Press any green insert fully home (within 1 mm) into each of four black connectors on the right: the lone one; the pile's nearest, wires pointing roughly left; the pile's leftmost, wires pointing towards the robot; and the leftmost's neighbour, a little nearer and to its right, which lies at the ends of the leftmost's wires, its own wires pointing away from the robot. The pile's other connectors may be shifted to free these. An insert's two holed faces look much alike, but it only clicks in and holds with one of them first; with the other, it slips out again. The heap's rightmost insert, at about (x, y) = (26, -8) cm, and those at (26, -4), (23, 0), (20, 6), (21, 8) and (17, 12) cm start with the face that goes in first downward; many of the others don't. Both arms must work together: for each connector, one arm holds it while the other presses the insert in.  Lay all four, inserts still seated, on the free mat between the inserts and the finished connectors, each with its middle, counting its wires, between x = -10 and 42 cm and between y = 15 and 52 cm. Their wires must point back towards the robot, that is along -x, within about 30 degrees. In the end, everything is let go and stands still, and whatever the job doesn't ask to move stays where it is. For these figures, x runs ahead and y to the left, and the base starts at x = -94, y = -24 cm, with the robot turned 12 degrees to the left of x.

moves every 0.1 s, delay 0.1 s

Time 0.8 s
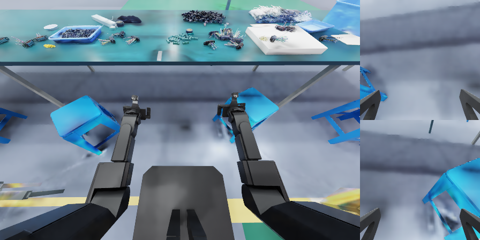C562 R578628343510551586599485498099e584609225 L440633339489556582599515503099e436609222

R501460500e499449499 L500455501e502450499
R501460501e499446499 L500455502e503446499
R500460501e497442499 L500454502e504442500
R500459502e496438499 L500455502e505439499
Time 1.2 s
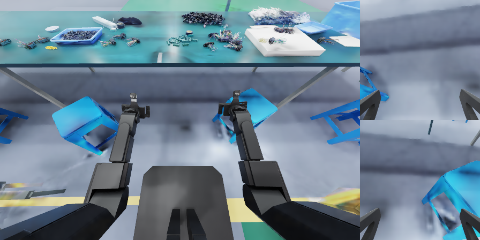C560 R577622346511551585599485497099e582606228 L438626343490556582599515502099e433606227

R500458502e495435499 L500454503e506435499
R500464502e494438499 L500461503e507438499
R500471503e493441498 L500467504e508441499
R500471502e492438498 L501466503e509438499
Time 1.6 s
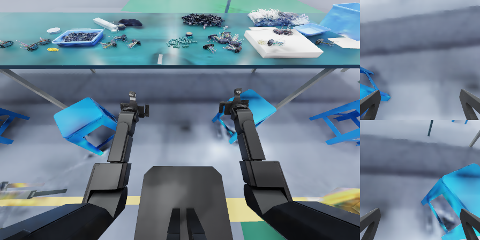C560 R579619348510551586599485497099e587606231 L441624344489556582599515503099e435606227

R500473501e492441498 L501469503e509441499
R500469502e492437498 L501465503e509437499
R500472501e492440498 L500468503e509440499
R500468502e492436498 L500464503e509436499
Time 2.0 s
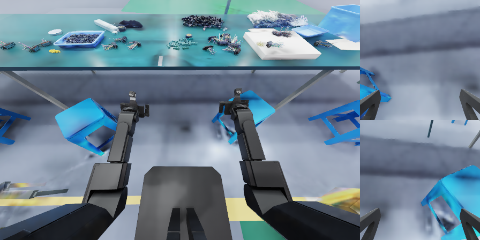C560 R576617352510550586599485497099e583604234 L437622348490556582599515502099e431604232

R500472501e492439498 L500467503e509439499
R500474502e492442498 L500469504e509442499
R500471502e492438498 L500466503e509438499
R500473501e492441498 L500469503e509441499
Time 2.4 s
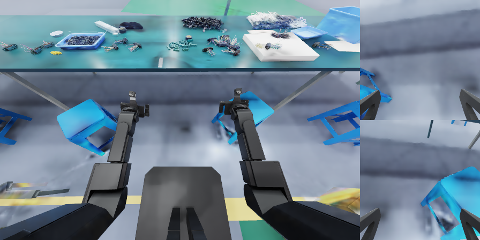C561 R575622348510550586599485497099e583609230 L437627344489555583599515503099e431609227

R500469502e492437498 L500465503e509437499
R500472501e492440498 L500468503e509440499
R500468502e492436498 L500464503e509436499
R500472501e492439498 L500467503e509439499
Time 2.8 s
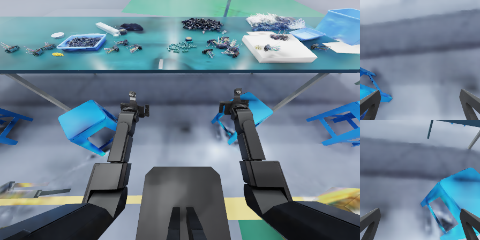C560 R577620349510550586599485497099e584607231 L438625345489556582599515503099e432607228

R500475502e492442498 L500469504e509442499
R500471501e492438498 L500466503e509438499
R500474501e492441498 L500469503e509441499
R500470501e492437498 L500465503e509437499
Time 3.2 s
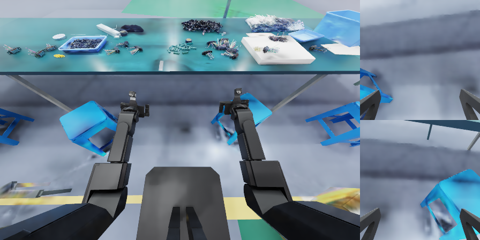C559 R577619351512550586599485496099e583606233 L439624349491555583599515501099e431606232

R500473501e492440498 L500468503e509440499
R500468501e492436498 L500464503e509436499
R500472501e492439498 L500467503e509439499
R500475502e492442498 L500469504e509442499
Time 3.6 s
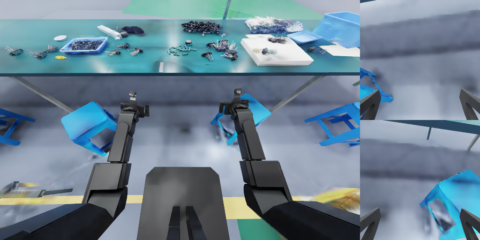C560 R577618350512551585599485496099e582605232 L439623348491556582599515501099e431605232

R500472501e492438498 L500466503e509438499
R500474501e492441498 L500469503e509441499
R500469501e492437498 L500465503e509437499
R500473501e492440498 L500468503e509440499
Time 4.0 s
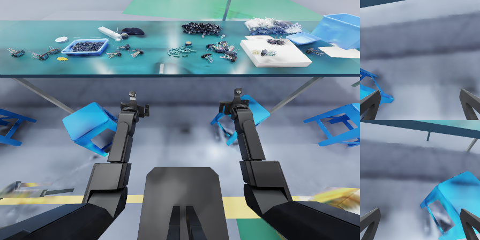C560 R577619352511550586599485496099e583606234 L439624349490556583599515502099e432606233

R500469502e492436498 L500464503e509436499
R500472501e492439498 L500467503e509439499
R500475502e492442498 L500469504e509442499
R500471501e492438498 L500466503e509438499
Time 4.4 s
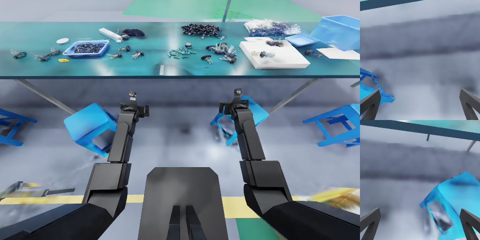C559 R573621352511550586599485497099e580608234 L435626348490556582599515502099e428608232

R500474501e492441498 L500469503e509441499
R500469501e492437498 L500465503e509437499
R500473501e492440498 L500468503e509440499
R500469501e492436498 L500464503e509436499
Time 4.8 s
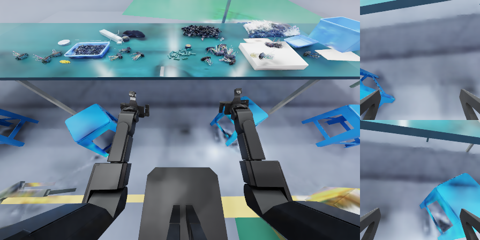C560 R575620351511550586599485497099e582607234 L437625348490556582599515502099e431607232

R500472501e492439498 L500467503e509439499
R500475502e492442498 L500469504e509442499
R500471501e492438498 L500466503e509438499
R500474501e492441498 L500469503e509441499
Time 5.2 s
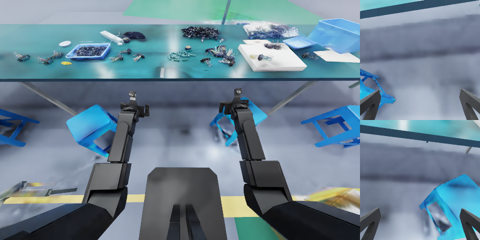C560 R573614348511550586599485497099e580601231 L435618345490555583599515502099e429601229

R500470501e492437498 L500465503e509437499
R500473501e492440498 L500469503e509440499
R500468501e492436498 L500464503e509436499
R500472501e492439498 L500467503e509439499
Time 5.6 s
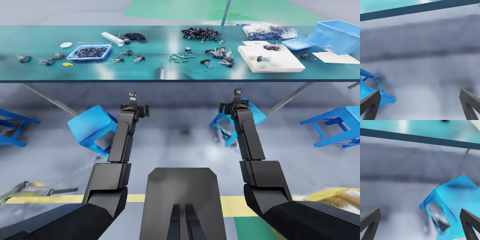C559 R575616352510551586599485497099e583603235 L437621348489556582599515503099e431603232

R500475502e492442498 L500470503e509442499
R500472501e492438498 L500466503e509438499
R500474501e492441498 L500470502e509441499
R500469501e492437498 L500466503e509437499
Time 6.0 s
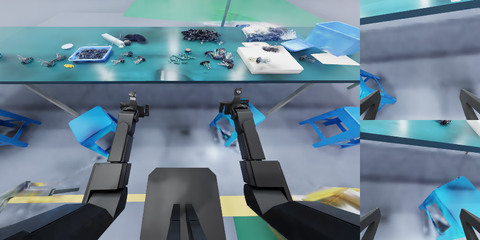C560 R576618351511550586599485497099e582605233 L437623347490556583599515502099e431605231

R500473501e492440498 L500469503e509440499
R500469501e492436498 L500464503e509436499
R500472501e492439498 L500467503e509439499
R500475502e492442498 L500470504e509442499
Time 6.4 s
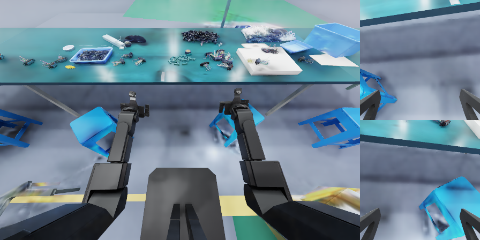C560 R575614352511551586599485497099e582601234 L437619348490556582599515502099e431601232

R500472501e492438498 L500466503e509438499
R500474501e492441498 L500469503e509441499
R500472501e492439498 L500468503e509439499
R500475501e492442498 L500471503e509442499
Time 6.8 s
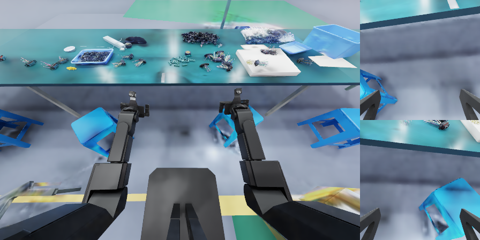C560 R575618349511550586599485497099e582605232 L437623346490556583599515502099e430605230

R500478501e492445498 L500473503e509445499
R500481501e492448498 L500477503e509448499
R501483500e492451498 L499481502e509451499
R500484500e492454498 L499483501e508454499
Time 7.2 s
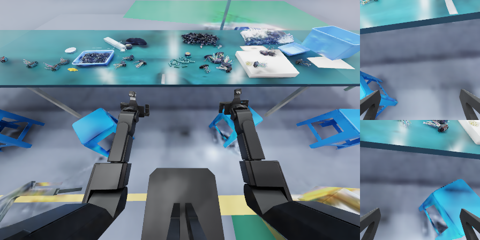C560 R576620353511550586599485496099e582606235 L438624351491554584599515502099e431607234

R499484499e492457498 L499483501e507457499
R499484499e493460498 L500482501e508460499
R499484499e493463498 L500482501e507463499
R498484500e493466498 L501482501e506465499
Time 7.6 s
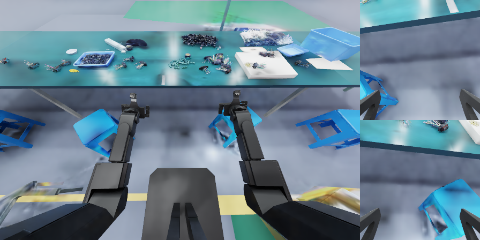C560 R574623355510550586599484497099e581606237 L435628351490555583599515502099e429607234

R498484500e493469499 L499482500e504468499
R499483500e495471499 L499482500e504471499
R501483500e497474499 L500482500e503474499
R502483500e498476499 L501483500e502476500
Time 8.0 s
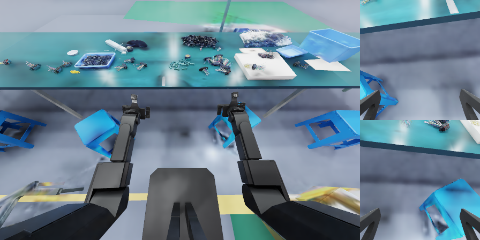C560 R575629353511551586599485497099e580609234 L436633350490555583599515502099e431610233

R500483500e499479499 L500483500e501479500
R499484500e499482500 L501484500e501482500
R499486500e499485500 L501487500e501485500
R499489500e499488500 L501490500e501488500
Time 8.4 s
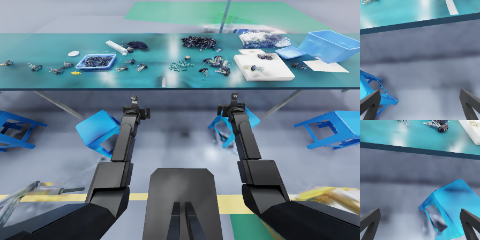C560 R577626352511551585599485497099e581605234 L438629349490555583599515502099e433605232

R499492500 L501493500
R499495500 L501496500
R499497500 L501498500
hold
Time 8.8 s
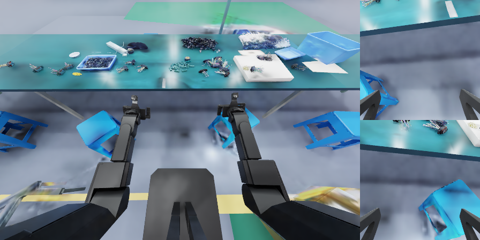C560 R573627353510551586599485498099e578606235 L434630349489555583599515503099e430606232

hold
B505501499
B510502499
B515503498
B518504498
B520505498
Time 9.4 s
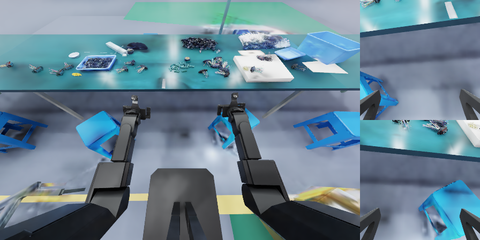C560 R576627351511551586599485497099e581606233 L437630348490555583599515502099e433606231

B520505498
B520505497
B520505497
B520505497
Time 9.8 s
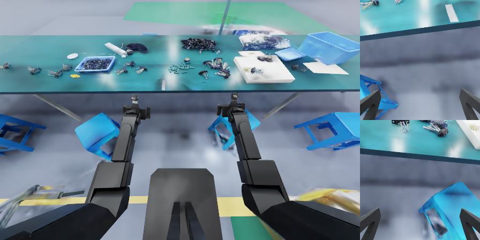C560 R574626352511551586599485497099e578605234 L435630350490555583599515502099e430606232

B520505498
B520505498
B520505497
B520505497
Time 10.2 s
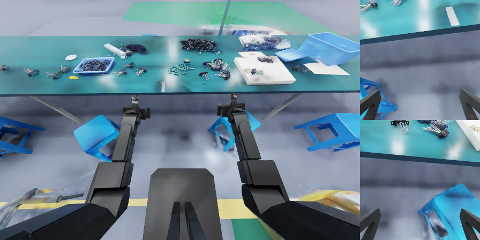C560 R572627351511551586599485497099e577606232 L434630348490555583599515502099e429607231

B519505497
B519505498
B519505498
B520505498
